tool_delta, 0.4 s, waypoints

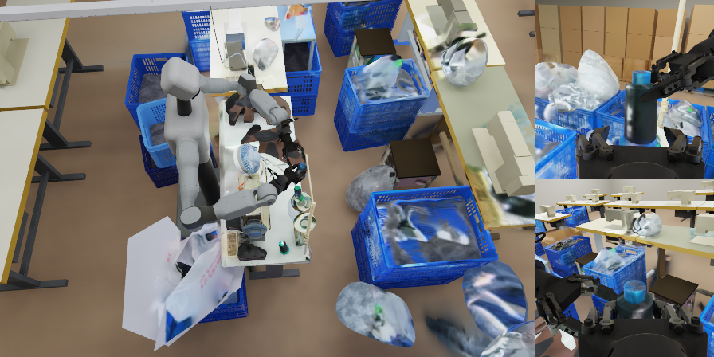R 156 1691 924, 58 42 70, 73 10 -67, 48. L 139 1731 962, 39 26 -88, -90 -8 -42, 79. Camera 2148, -1 89 45, 100 1 0

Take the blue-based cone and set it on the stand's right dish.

R461616412462504518457 L500500500500500500501
